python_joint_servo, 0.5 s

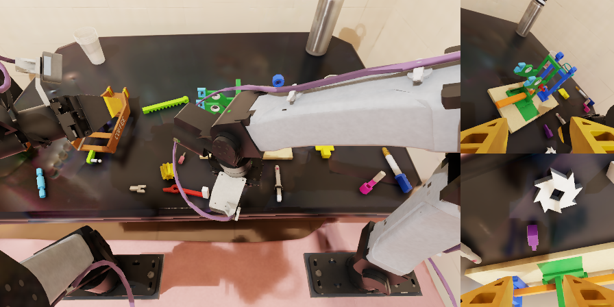R joints 61 94 61 -49 21 -104, 201 -11 75, 37 -7 -93, 28 96 3, 33. L joints 34 60 41 -44 78 28, 246 220 234, 62 -76 -18, -57 -60 55, 41. Camera -81 11 547, 57 -1 -82, -1 -100 0
right.servo_j([1.061, 1.648, 1.064, -0.861, 0.364, -1.812])
right.gripper.move(0.033)
left.servo_j([0.596, 1.047, 0.716, -0.771, 1.366, 0.496])
left.gripper.move(0.041)

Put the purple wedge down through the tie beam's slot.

right.servo_j([1.049, 1.675, 1.025, -0.813, 0.347, -1.850])
right.gripper.move(0.034)
left.gripper.move(0.042)
